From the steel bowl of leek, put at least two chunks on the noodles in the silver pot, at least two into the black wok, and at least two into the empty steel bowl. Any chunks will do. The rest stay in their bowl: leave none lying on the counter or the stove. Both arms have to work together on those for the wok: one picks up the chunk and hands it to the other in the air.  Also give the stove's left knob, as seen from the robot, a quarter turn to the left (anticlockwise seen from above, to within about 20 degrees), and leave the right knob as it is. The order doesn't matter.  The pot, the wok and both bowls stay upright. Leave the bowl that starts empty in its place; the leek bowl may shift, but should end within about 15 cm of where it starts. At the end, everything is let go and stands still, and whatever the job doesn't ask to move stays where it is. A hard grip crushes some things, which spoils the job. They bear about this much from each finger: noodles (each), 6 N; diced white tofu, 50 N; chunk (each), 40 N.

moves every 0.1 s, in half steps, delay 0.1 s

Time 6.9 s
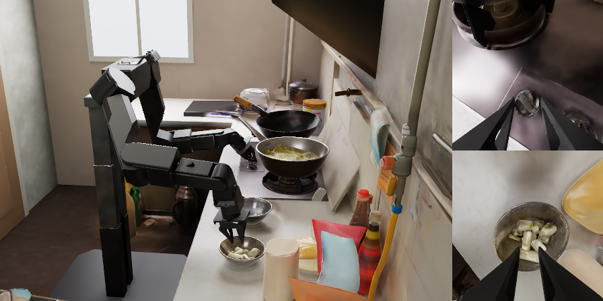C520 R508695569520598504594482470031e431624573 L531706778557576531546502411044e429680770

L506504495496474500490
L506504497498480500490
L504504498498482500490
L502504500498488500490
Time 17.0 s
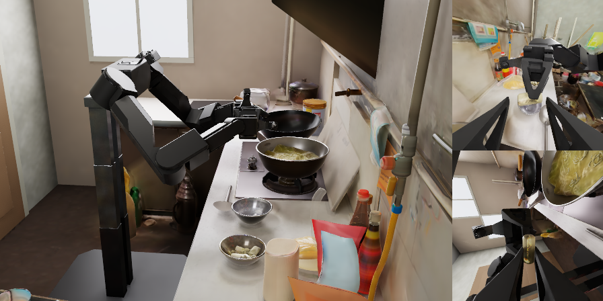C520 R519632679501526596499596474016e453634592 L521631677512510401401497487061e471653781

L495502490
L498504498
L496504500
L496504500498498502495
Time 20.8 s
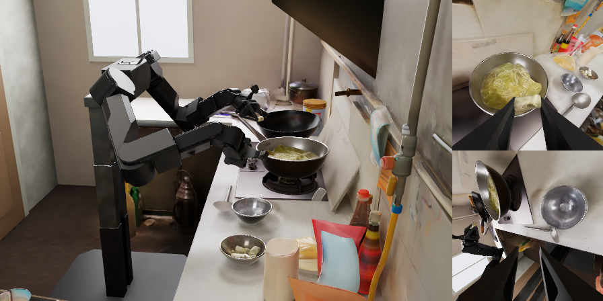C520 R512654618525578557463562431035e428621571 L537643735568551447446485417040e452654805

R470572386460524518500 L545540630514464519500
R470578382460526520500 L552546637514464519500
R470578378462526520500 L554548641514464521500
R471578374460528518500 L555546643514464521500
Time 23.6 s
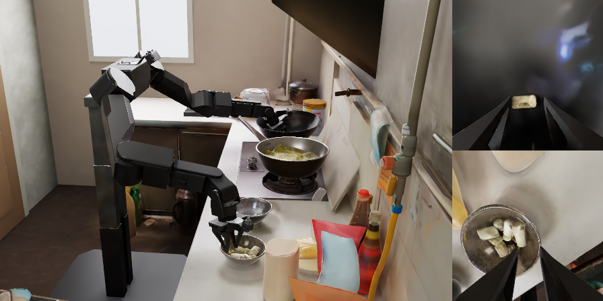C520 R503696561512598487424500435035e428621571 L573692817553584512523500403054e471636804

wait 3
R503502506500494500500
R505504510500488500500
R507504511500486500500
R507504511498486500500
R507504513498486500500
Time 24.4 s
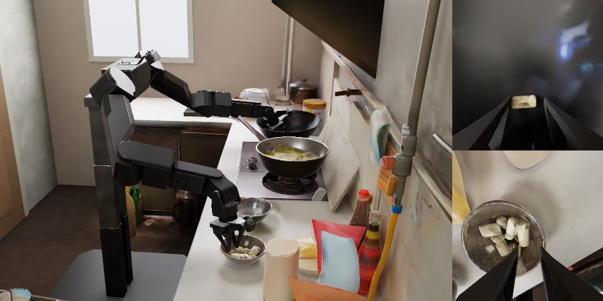C520 R504697563512598488430500429035e428621571 L573692817553584512523500403054e471636804

R508502515500486500500
R507504509500492498500
R506508503
R506512501
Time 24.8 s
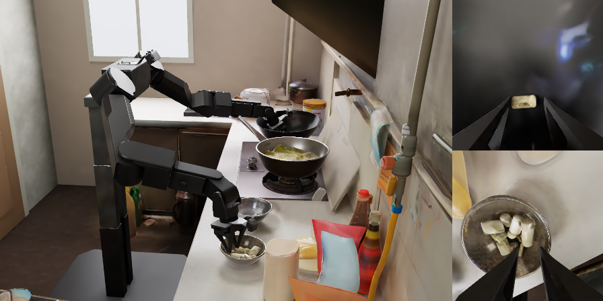C520 R505699565514598488434500425035e429622572 L573692817553584512523500403054e471636804

R502516500
R500516496
R499516494
R502516496
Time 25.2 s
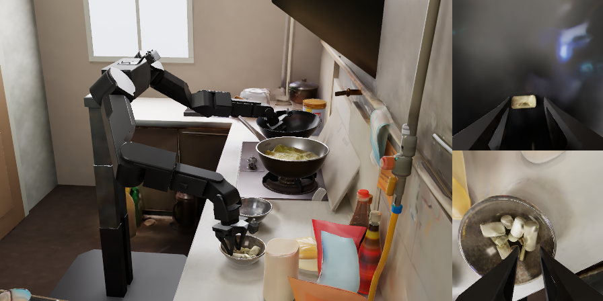C520 R506701564514598488434500425035e430623573 L573692817553584512523500403054e471636804

R500518496
R500518496
R500518496
R499516494
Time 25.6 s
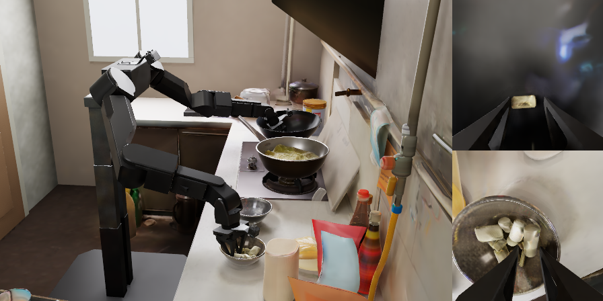C520 R506705564514598488434500425035e431625574 L573692817553584512523500403054e471636804

R498510496500500500495
R496504496500502502495
R496502496500502502492
R500502498500500500492
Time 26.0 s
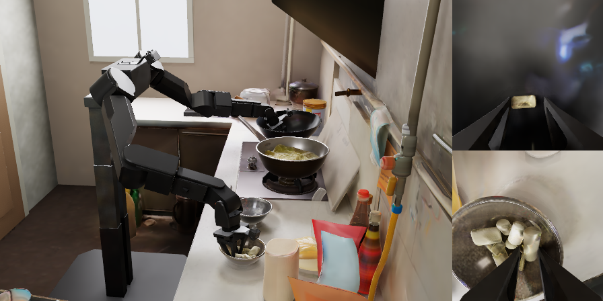C520 R506705564513598489434500425028e431625574 L573692817553584512523500403054e471636804

R500502498500500500492
R500500500500500500492
R500500500500500500492
R500500500500500500492
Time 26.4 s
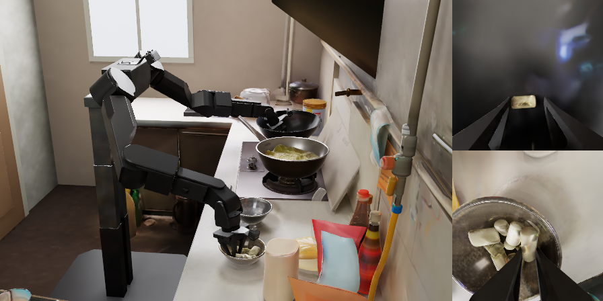C520 R506706564513598488434500425020e431625574 L573692817553584512523500403054e471636804

R500500500500500500495
R500500500500500500495
R500500500500500500506
hold
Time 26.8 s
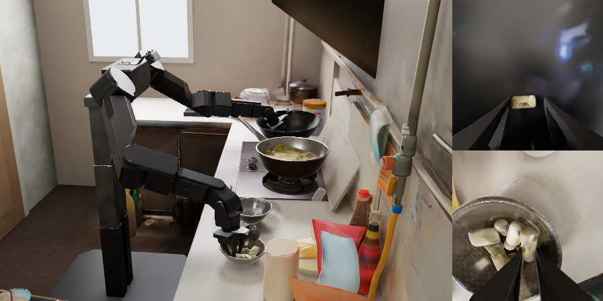C520 R506706564513598488434500425020e431625574 L573692817553584512523500403054e471636804

hold
hold
R502484502 L491466491502504500500
R504470504 L480430480502506498500
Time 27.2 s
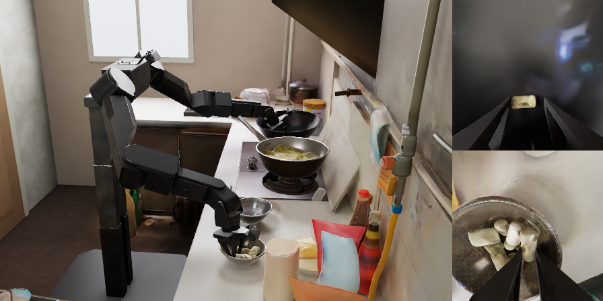C520 R505706564512599489434500425020e431625574 L572691816551585512522500403054e469637805

R511444505 L473398467501512488500
R515424507 L466388463501516486500
R519402510501494492500 L462384444500524482507
R514398519505494491500 L461382428498528480507
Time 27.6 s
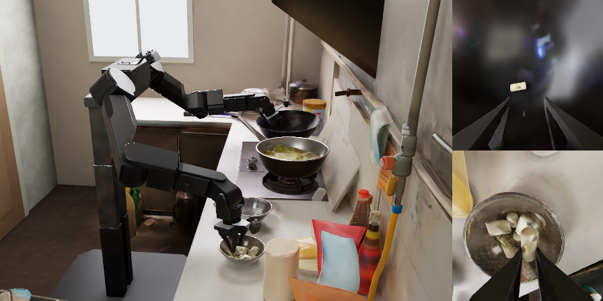C520 R507695568512599492434501425020e431621572 L565669805558581504509499400059e460640812

R515400549515488490500 L453396412498532480508
R519398572521484488500 L450406403496536478505
R522400596531482485500 L445416393494540479507
R521404610536478482500 L443424391494542479500
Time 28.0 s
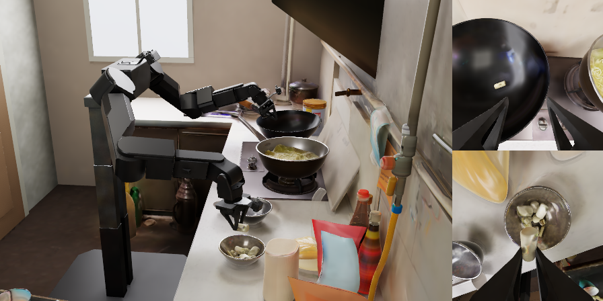C520 R509682582515599508441515421020e429617570 L557655787566574488486496401066e454642816

R520410617538476482500 L443426389494540479506
R516414621541476484500 L443426389494540481500
R517418627541476484500 L442426387492542481507
R518422637543476484500 L444428387492540479505
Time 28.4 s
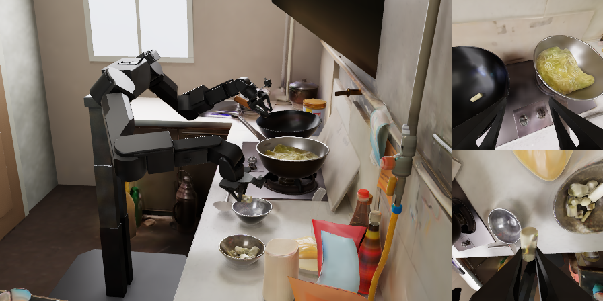C520 R512668604520591537454542422020e429618570 L546641764568565464457495410074e451644816

R519424645545474483500 L446434385490540479500
R514426641543474484500 L445438377488544481500
R512428636543474486500 L452448378484544482500
R510428638543474486500 L458456380482546482500
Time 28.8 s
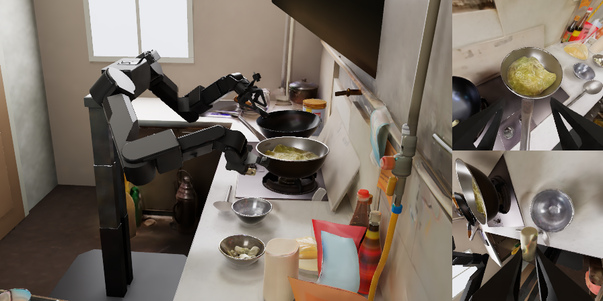C520 R515653635518570569474571435020e436626576 L534630738559551437429496430076e454647811

R510428636543476486500 L462474379478548484500
R510428636545476485500 L468488383474550484500
R509428630543476486500 L475504388473548489500
R511432626541478488500 L483516395473546495500
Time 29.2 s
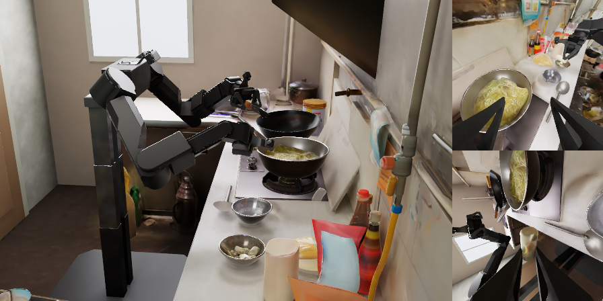C520 R517642659511548587489587453020e443634585 L525627717539534415410497457076e458650804

R510442601535482488500e545552572 L485514395473548495500
R512450581529486491500e539546568 L490514399473546495500
R511466551522494496500 L497512414478536496500
R507478531514496499500 L501514428484528500500
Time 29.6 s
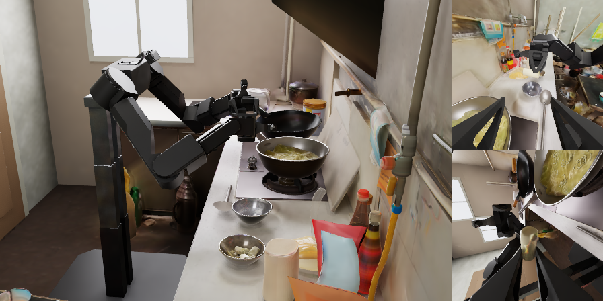C520 R518633678502529596499596471020e451642597 L518629695506514401400500494076e466653791

R507486507508500497500 L503510451490518499500
R504490500 L509506467492512501500
R504494496 L509504485496506500500
R504494496 L513502493
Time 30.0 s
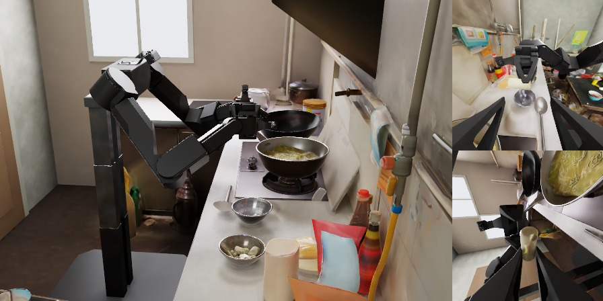C520 R519632679502527596500596473020e453643599 L518630690498510400400500502076e469654785

R504494496 L510498497
R502494496 L508496497
R502496496 L506498497
R502498496 L508498497
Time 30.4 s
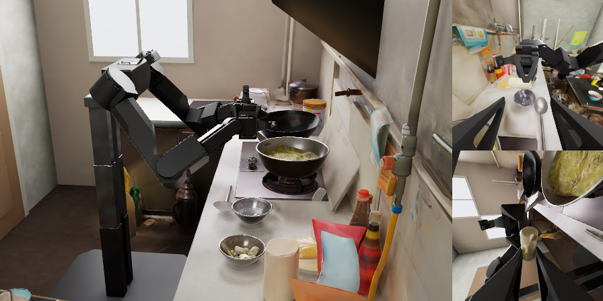C520 R519632679502526596500596474020e453644599 L518630690498510400400500502076e470653785

L506498497
L504498498
hold
hold
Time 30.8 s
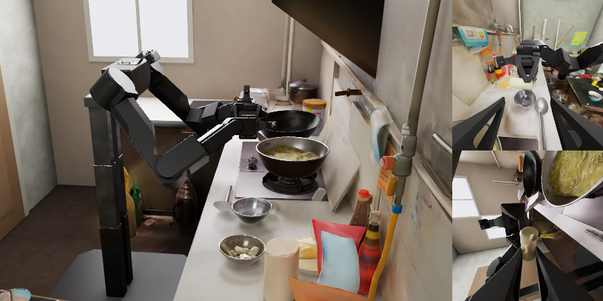C520 R519631679502526596500596474020e453644599 L519630689498509400400500502076e471653783

L508502481500504500500
L516504460500508498500
L521504446500510498500
L519504448500510500500
L514508460500506502500
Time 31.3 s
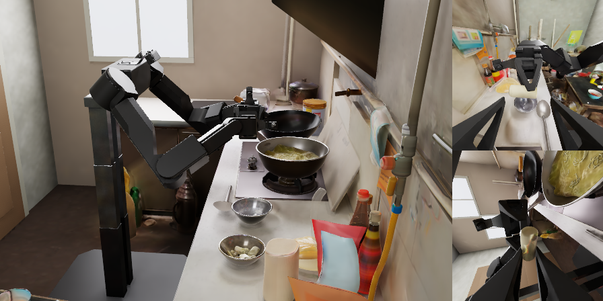C520 R519631679502526596500597474020e453644599 L522630680491509401400503509076e476651776

L511508467
L502508480
L499504486
L500502496
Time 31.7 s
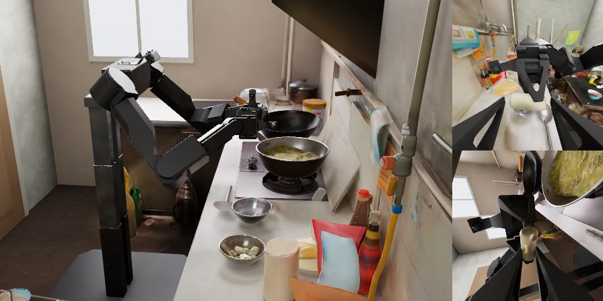C520 R519631679502526596500597474020e453644599 L522631676490509401401502510076e478650772

hold
L500500500500500500495
L500500500500500500495
L500500500500500500492
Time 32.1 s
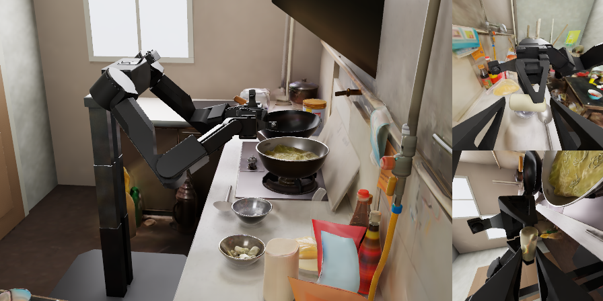C520 R519631679502526596500597474020e453644599 L522631675490509401401502510071e478651771

L500500500500500500492
L502500502500500500492
L500500500500500500492
L500500500500500500492
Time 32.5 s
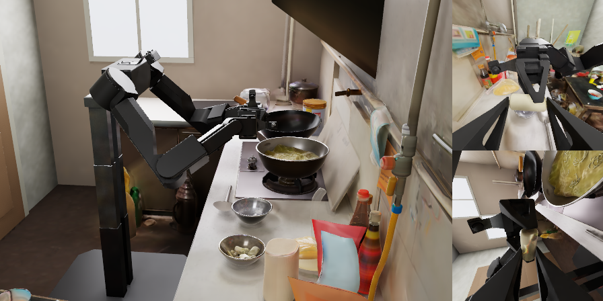C520 R519631679502526596500597474020e453644599 L523631675491509401400502510057e478650771

L500498500500502500492
L500498500500500500492
L502500500500500500492
L498500500500500500492
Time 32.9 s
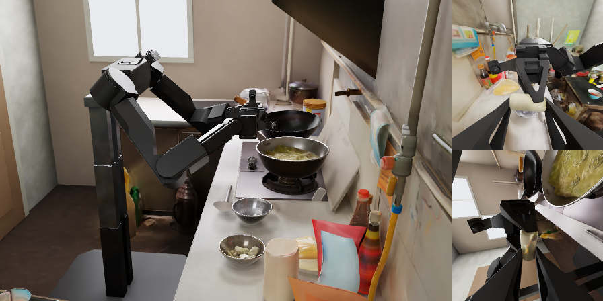C520 R519631679502526597500597474020e453644599 L523631675490510401401502510052e478650771

L500500502500500500495
L498500502500500500506
hold
hold
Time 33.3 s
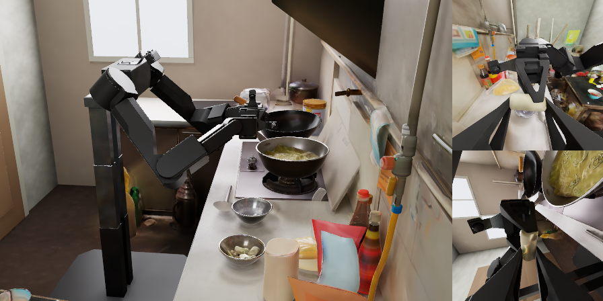C520 R519631679502526597500597474020e453644599 L523631675490510401401502510052e478650771

hold
hold
R498500502500500500520
R498500502500500500520
R498498502500498500514
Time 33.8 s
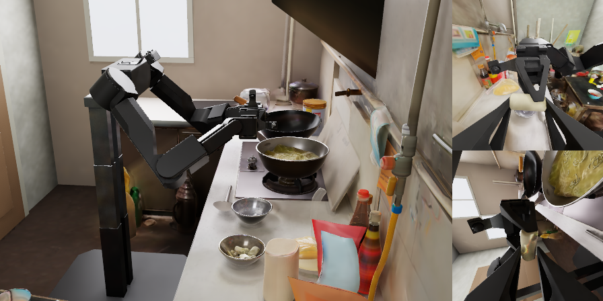C520 R519631679502526597500597474038e453644599 L523631675490510401401502510052e478650771

hold
hold
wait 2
R497502468494502501500 L505498534504492502500
R496502436490504501500 L509494569506486503500
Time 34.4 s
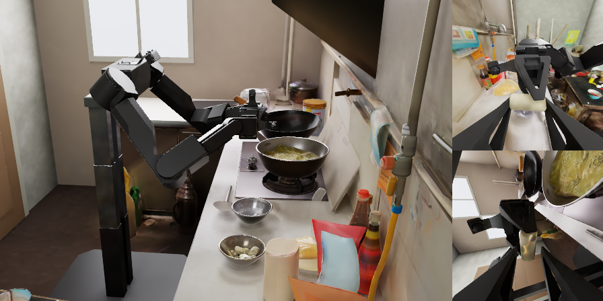C520 R518631678501526596500596474040e451642597 L523630676491509401400501509053e477650775

R496516402480510502500 L510502601514476503500
R499526390472514503500 L515504611519466506500
R495542386464516504500 L507496612521462506500
R490554384458518504500 L505492612523458506500
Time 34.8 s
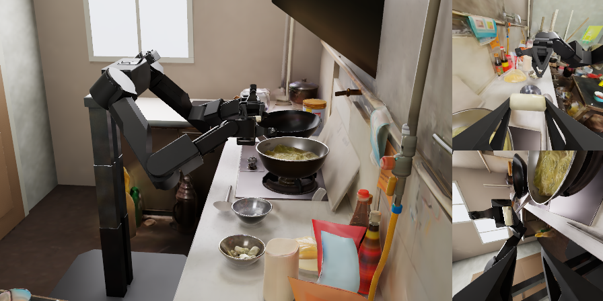C520 R518638656509545589493589456040e443635586 L528631699516525404402494482052e469650791

R482566383450518505495 L504488616523454506500
R478572384448518507495 L504490616525454506500
R476576386449518509500e454434446 L503494614527454505500
R478576384450518507500e459436454 L509494614525454506500
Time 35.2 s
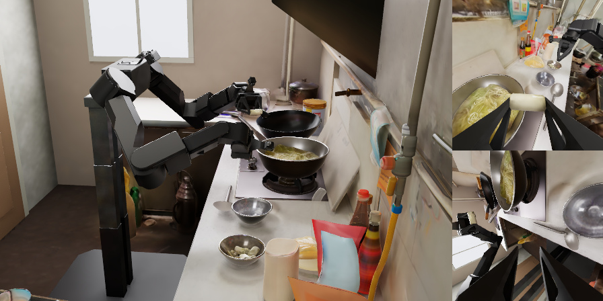C520 R515651636516569571482573434035e436627577 L530630719541540418412493452052e460649803

R480572377446518507500 L513504613521454508500
R482568381448518507500 L520516617521454510500e460494538
R482570385450518507500 L526534618517456512500
R482570381451520509500 L534540617512456515500
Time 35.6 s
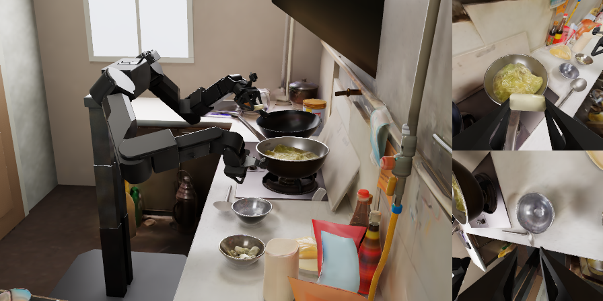C520 R512665614519590540471544415035e430619571 L535632740560554441432495427052e454646812

R481572373453522509500 L540556623512454517500
R483572375455520509500 L547566626510454519500
R482572385459518508500 L547576630508454521500
R484574397465518508500 L550576634510452521500
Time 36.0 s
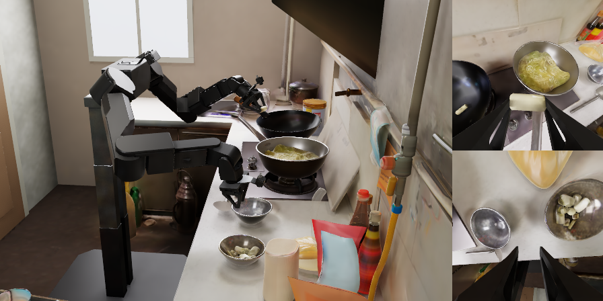C520 R510678592519598508458515410035e428617570 L542642762568564464457495410052e449646815

R486572417473514507500 L550574634508452521500
R485574435481510508500 L547574632508452521500
R492564461489506507500 L547574630508452521500e515482505
R500558484494502505500 L547574624506456521500e524482500
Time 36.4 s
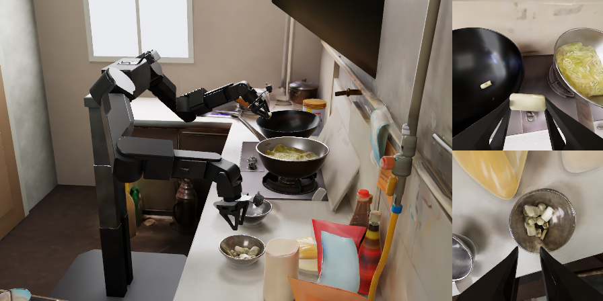C520 R508690577517598492451501413035e429619571 L552658787565575492492496400052e450644816

R504544498 L548576614508462519500
R498534500 L545586606506464518500
R498522500 L538600583504470518500
R498516502 L534610563500476516500
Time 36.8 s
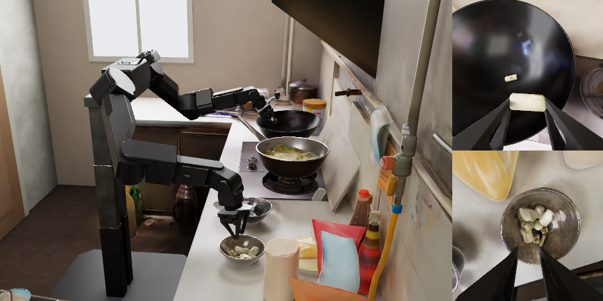C520 R509694577516598492450501413035e430621572 L561672806559580508514500401052e455643814

R498512504 L527604548499482514500
R498512504 L521598544499486512500
R498512504 L517578530499490508500
R498510504 L512564521499492508500
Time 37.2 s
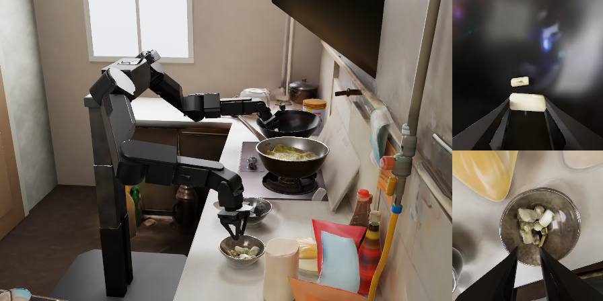C520 R509695577516598491451500413035e430621572 L565687813555583512522499402052e460643810

R498506500 L507540511501496506500
L505528506
L504514502
L502508500
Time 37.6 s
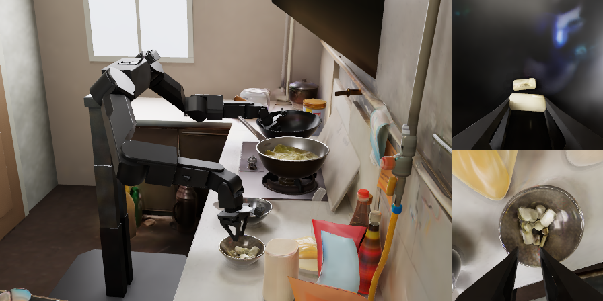C520 R509695577515598491451500413035e431622572 L565692815553584512523500403052e462643808

L504504496500502502517
L504502496500502502517
L504502498502500500511
L502504498
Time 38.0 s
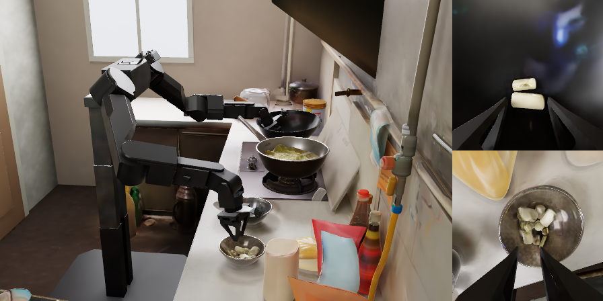C520 R509695577515598491451500413035e431622572 L566692814553584512523500403068e462643808

L502504496
L500504498
hold
hold
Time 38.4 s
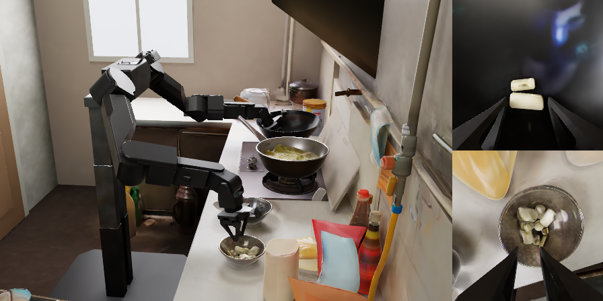C520 R509695577515598491451500413035e431622572 L566692814553584512522500403068e463643807

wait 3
R500506502500496500500
R502512502500492500500
R500516502500490500500
R500516500500490500500
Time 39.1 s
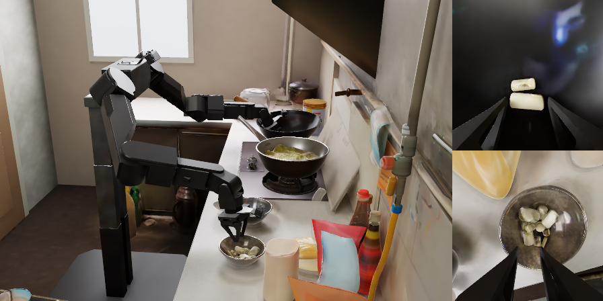C520 R509697577516598492456500410035e431622572 L566692814553584512522500403068e463643807

R500516500500490502500
R502516500500490502500
R504514500
R504512498
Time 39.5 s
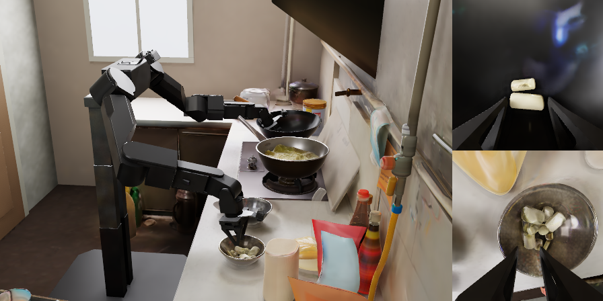C520 R509700578516598493462500408035e431623573 L566692814553584512522500403068e463643807

R504514498
R502516500
R500518500
R502516500
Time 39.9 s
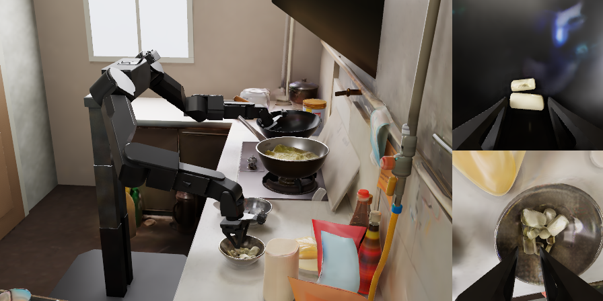C520 R510703577516598493462500408035e432624574 L566692814553584512522500403068e463643807

R502516498
R502516498
R502516498
R502516498
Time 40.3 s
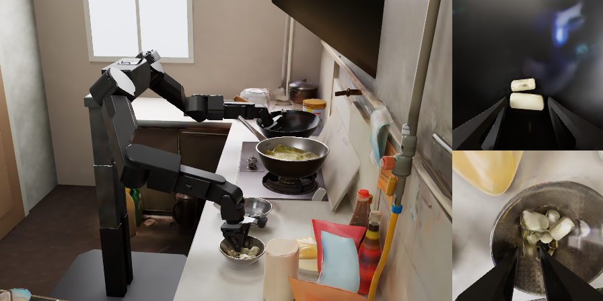C520 R510706577516598493462500408035e433625575 L566692814553584512522500403068e463643807

R502514500
R500512502500502500495
R498508504500500500495
R497508506500500502492
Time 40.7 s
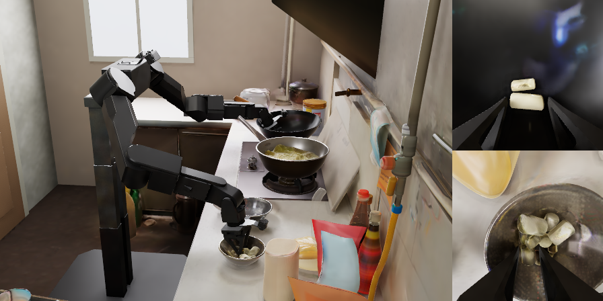C520 R511707576517598492461500408029e434626575 L566692814553584512522500403068e463643807

R497506506500500502492
R499506508502500502492
R499506506502500502492
R496504504502500502492
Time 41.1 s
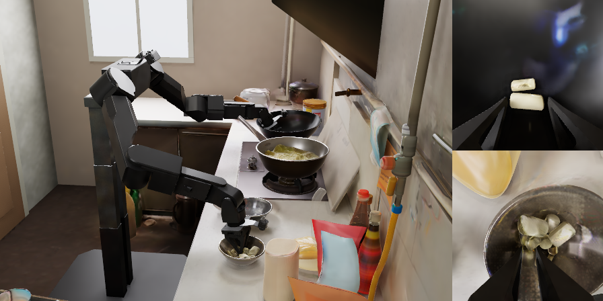C520 R511707576517598492461500408022e434626575 L566692814553584512522500403068e463643807

R496504502500500502495
R496504502500500502495
R498504504502500500506
R500500500
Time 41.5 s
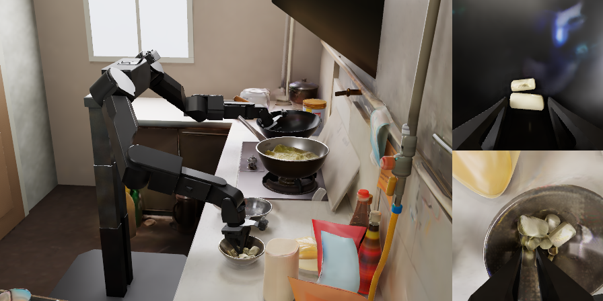C520 R511707576517598492461500408022e434626575 L566692814553584512522500403068e463643807

R500500500
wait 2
R500486498 L489472493
R499472494 L479442488
R501450490 L476412482
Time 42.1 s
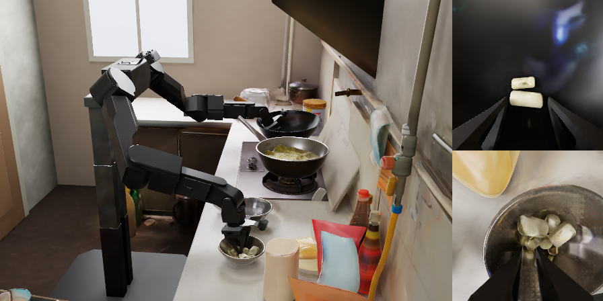C520 R510707577515599494461500408022e433625575 L564686811552585512523500403068e461642809

R507430485 L464412498
R510410481497500494500 L458410506
R518394484497500492500 L456408504
R525396510497500490500 L453410509
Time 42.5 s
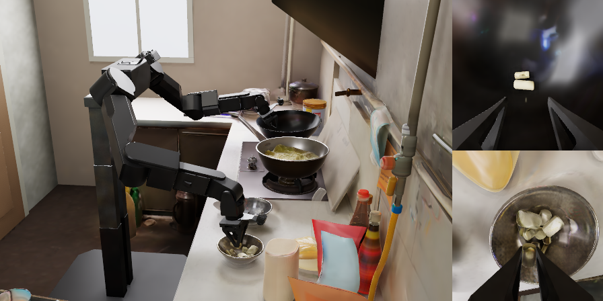C520 R509698577512599494461499408022e433622573 L558671810552585513523501403068e456641814

R525404532497500490500 L449416513
R531422565499496492500 L455430515
R535436585499494492500 L461442514
R540458615499494492500 L471462511
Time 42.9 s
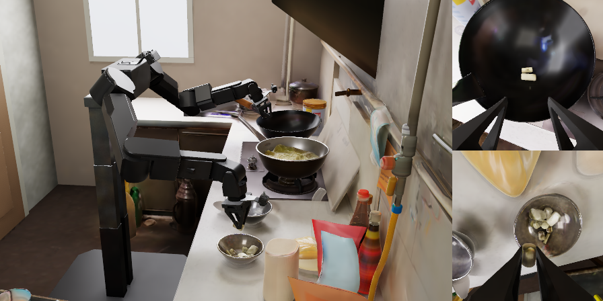C520 R512686588513599492457498410022e437620575 L550657812553584513522501403068e451637821

R543472644501492494500 L477474510e481470530
R542478653503490494500 L483490508e486468525
R542476640501492492500 L487496511506502503500
R538490621499494494500 L494498501
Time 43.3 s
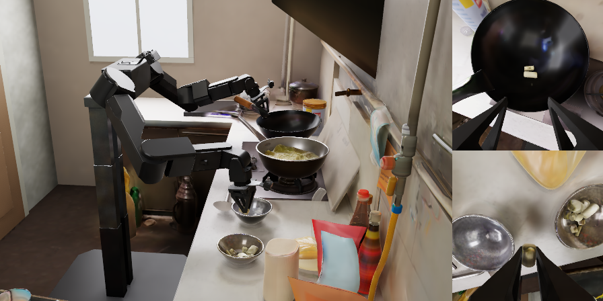C520 R518686614514599493459499409022e448625584 L548655814553584513523500403068e449634824

R536502613499494494500 L496502496
R529524590500496496500 L496498500
R527538568 L496498498e496474517
R522552534 L496498500e496470519
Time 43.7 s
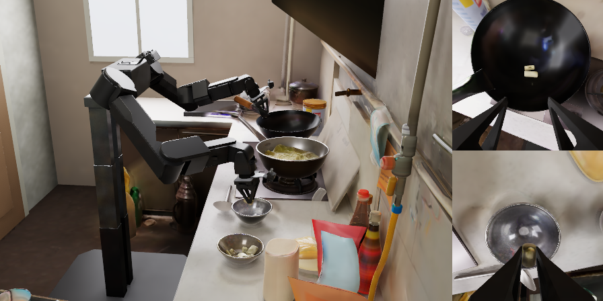C520 R523691632516599494462500407022e456631593 L547656812552585510522498403068e449633824

R508566517 L499492510
R504556504 L504490502
R510538495
R515514492502504496500
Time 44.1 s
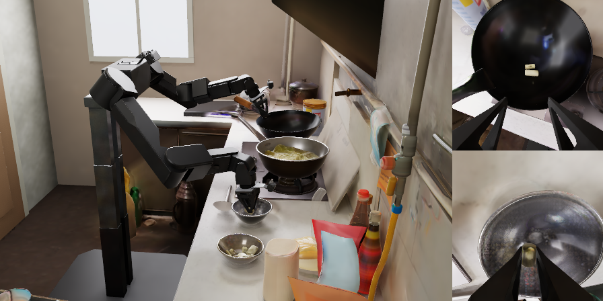C520 R522704636514599492463498407022e458637599 L547655814552585513522501402068e448630826

R515502490502504496500 Le499478510
R513494493 Le499478510
R513490493 L497500506
R514486495502502496516
